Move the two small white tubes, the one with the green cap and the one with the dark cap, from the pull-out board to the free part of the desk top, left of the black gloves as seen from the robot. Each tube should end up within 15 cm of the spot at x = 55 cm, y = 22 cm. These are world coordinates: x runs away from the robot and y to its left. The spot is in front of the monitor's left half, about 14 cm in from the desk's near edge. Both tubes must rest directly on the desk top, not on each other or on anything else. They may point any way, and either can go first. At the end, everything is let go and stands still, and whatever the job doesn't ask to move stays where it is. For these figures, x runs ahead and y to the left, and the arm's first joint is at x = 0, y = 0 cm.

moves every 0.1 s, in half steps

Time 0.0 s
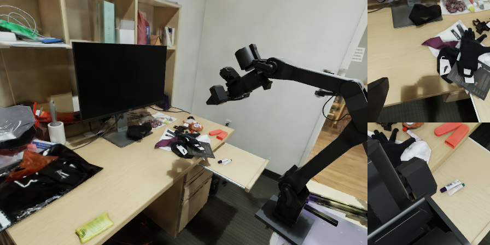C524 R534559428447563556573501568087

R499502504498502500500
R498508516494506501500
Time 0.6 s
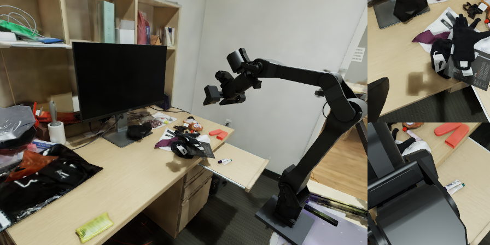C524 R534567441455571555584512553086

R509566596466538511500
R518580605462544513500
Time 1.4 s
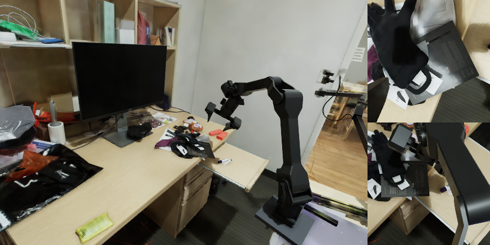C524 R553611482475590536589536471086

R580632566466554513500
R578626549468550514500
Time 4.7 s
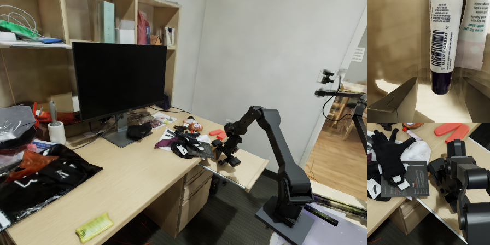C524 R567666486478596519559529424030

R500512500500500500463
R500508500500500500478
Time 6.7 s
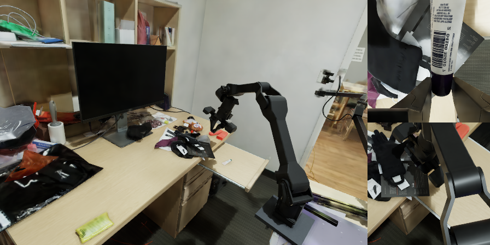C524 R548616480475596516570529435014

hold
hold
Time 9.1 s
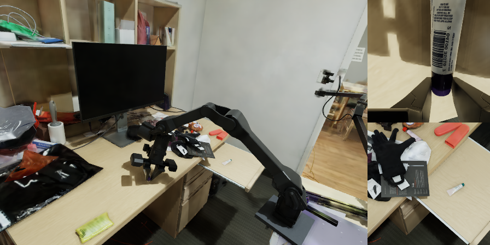C524 R477644409474596486591529529014

R500518500
R500522500
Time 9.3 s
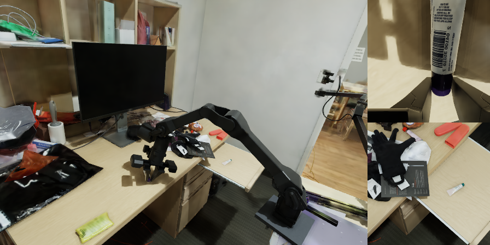C524 R477646409474596486591529529014

R500522500
R500516500
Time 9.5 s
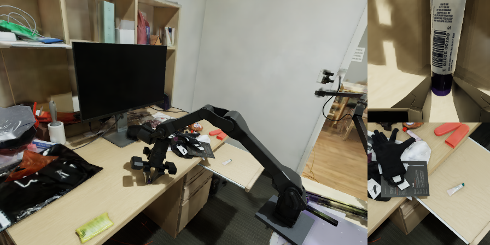C524 R477647409474596486591529529014

R500512500
R500506500500500500529
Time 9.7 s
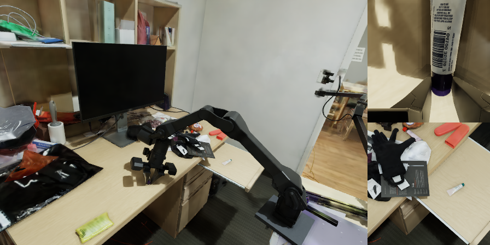C524 R476648409474596486591529529015

R500502500500500500529
R502498498500500500525
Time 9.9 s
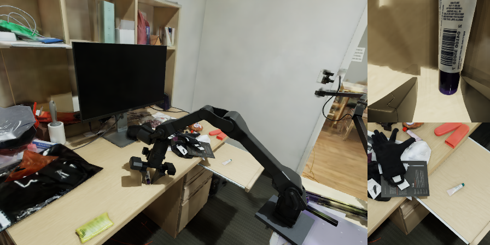C524 R475647408472595486591531529040

R504496501
R504490501
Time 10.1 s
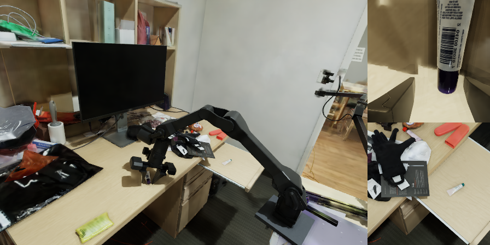C524 R476647408473595486591530529042

R504480501
R502450498
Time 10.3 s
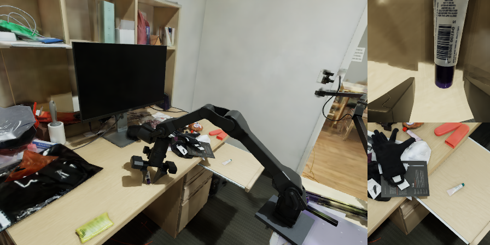C524 R477645408474596486591529529042

R502422500
R508400517500504500500
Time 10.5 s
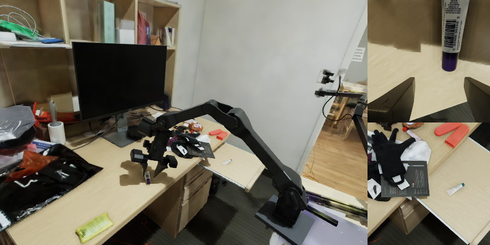C524 R477636409474596486591529529042

R515392534500508500500
R525398554506512513500
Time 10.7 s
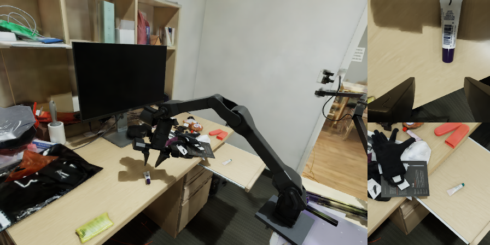C524 R478625413473595487592530526042

R531406565513516526500
R535412569510518517500
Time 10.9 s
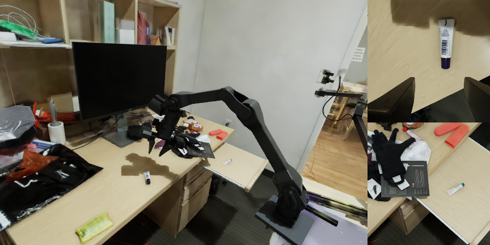C524 R481616420464593494590537522042

R539412568503518506500
R523446538500510500500
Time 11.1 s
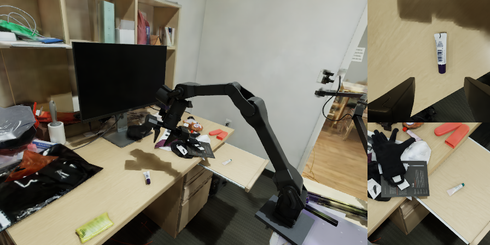C524 R485608426463593496591537517042

R509482511
hold
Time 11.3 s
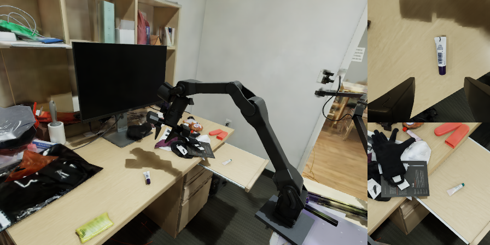C524 R485607427463593496591538517042

hold
hold
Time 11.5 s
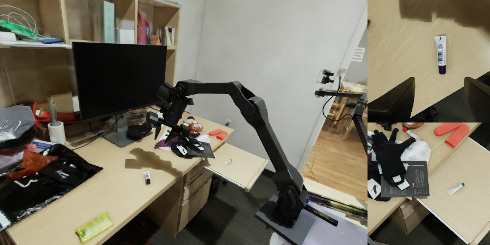C524 R485607427463593496591537517042

hold
R508508515500504500500
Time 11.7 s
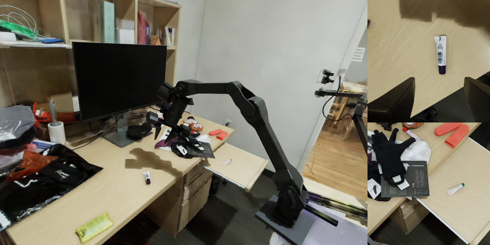C524 R485607427463593496591537517042

R531526557503518496500
R568550610507536493500
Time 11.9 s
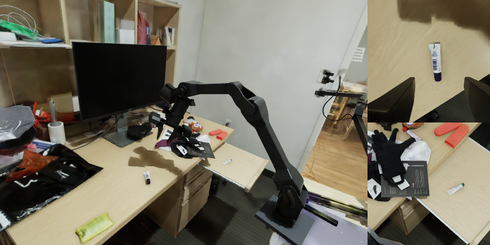C524 R489610434463593500593536510042

R608572654512552487500
R651588678512564486500
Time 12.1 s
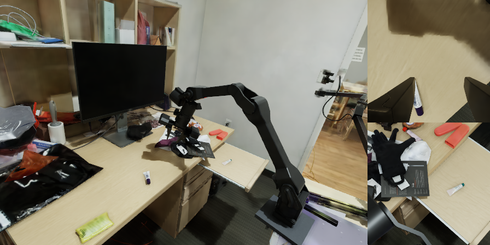C524 R501618451469594511595532494042

R691596680512574484500
R728600665513578482500
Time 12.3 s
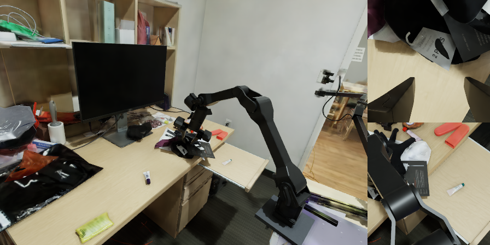C524 R521628469479595522592527470042

R750598635513580480500
R755590600513578480500
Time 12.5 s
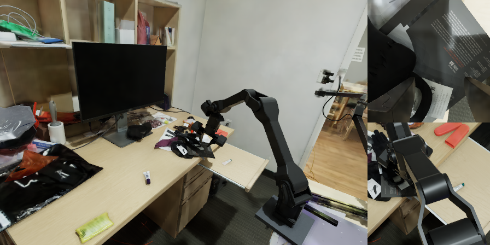C524 R547637482494595530582522447042

R740580561511570481500
R706562530508558485500
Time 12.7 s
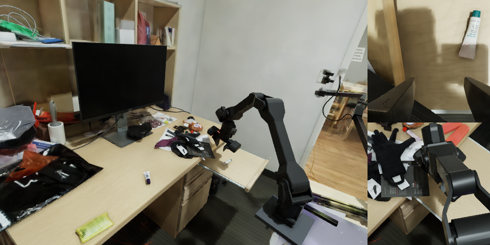C524 R570645487507594534569520430042

R660546512506546489500
R597528501503528494500
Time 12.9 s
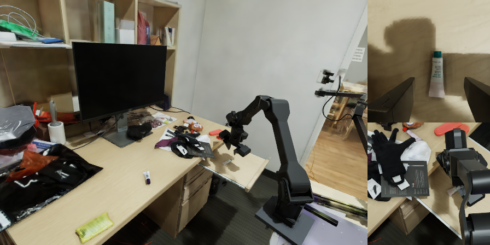C524 R585649488516593534559519421042

R536510499500510498500
R504502499
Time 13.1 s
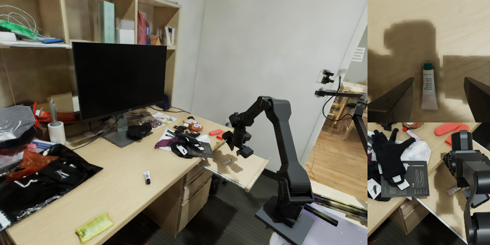C524 R587650488517593534557519420042

hold
hold
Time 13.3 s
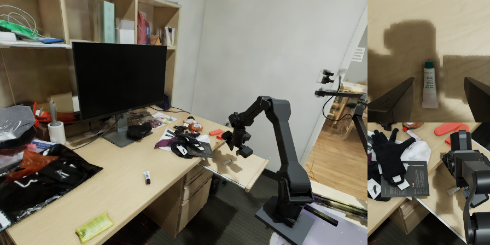C524 R587649488517593534557518420042

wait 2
R495510503
R493520505
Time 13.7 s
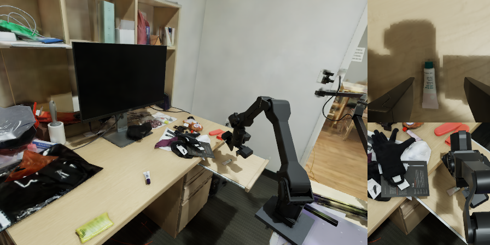C524 R587651488517593533558518420042

R491524507
R489524507
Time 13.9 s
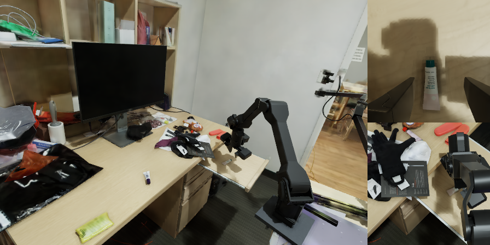C524 R586653488517593533558518420042

R493524507
R495524507500498500500
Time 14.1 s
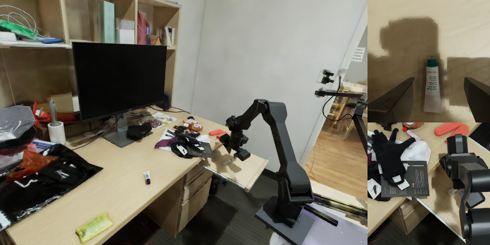C524 R585656489517593533558518420042

R493526507
R493524507
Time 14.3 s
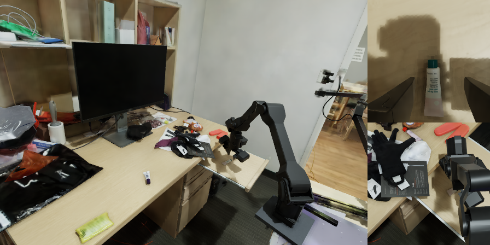C524 R585658489517593533558518421042

R495524507
R493526507
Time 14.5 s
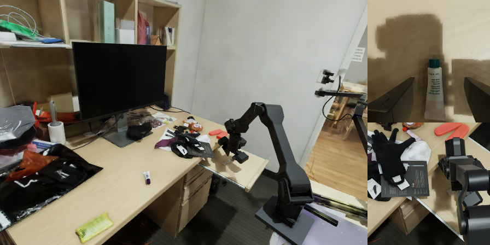C524 R584661490516593533558518421042

R495524507
R497526506
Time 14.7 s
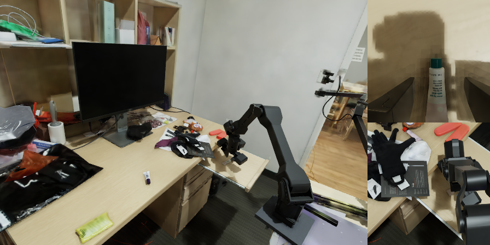C524 R583663491516593533559518421042

R499522508
R501518506
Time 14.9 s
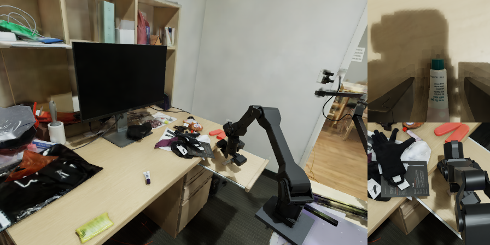C524 R583666491516593533559518421042

R499510506
R500508502
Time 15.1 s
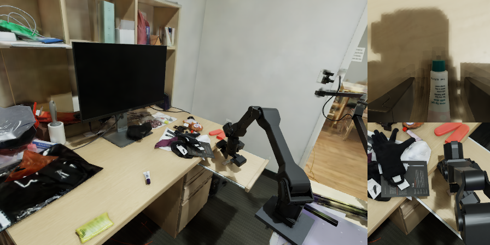C524 R583666492516593533559518421042

R500508502502500500460
R500510500500500500460
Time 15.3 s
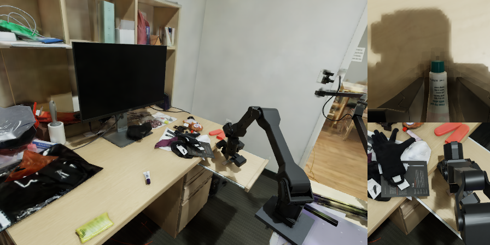C524 R583667491517593534559518421019

R500508500500500500474
R502484512506502501490
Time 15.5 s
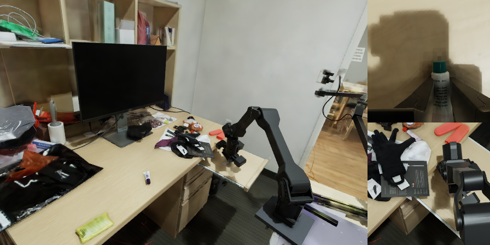C524 R583667492517592534559518421011

R502496500502500502490
R503502496500500500490
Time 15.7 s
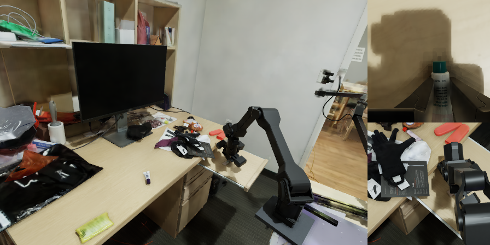C524 R583667491517592534559519421011

R498488498
R497476494
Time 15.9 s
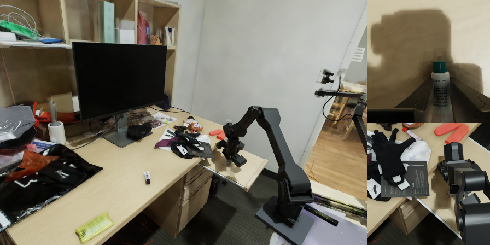C524 R583666491516593534559519421011

R496444487
R494420483
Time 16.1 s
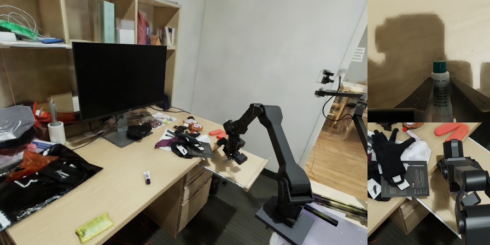C524 R583662490516593534559518421011

R493402481
R493398479
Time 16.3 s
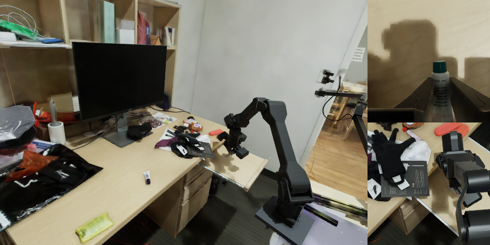C524 R582649488516592534559519421011

R478394483498496500490
R463392489498492500490
